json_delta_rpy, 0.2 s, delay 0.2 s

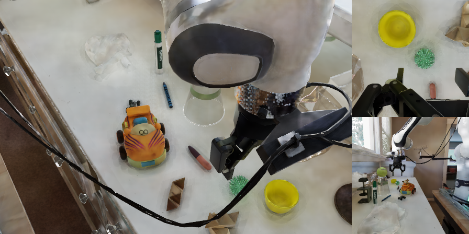R 482 -195 86, 0 4 -100, -100 8 0, 74. Camera 180 -445 603, 37 58 -73, 84 -54 0

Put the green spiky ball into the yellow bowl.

{"arm": {"position": {"x": 0.2, "y": 0.1, "z": 0.0}, "rotation": {"roll": 0.2, "pitch": -0.1, "yaw": 0.1}}}
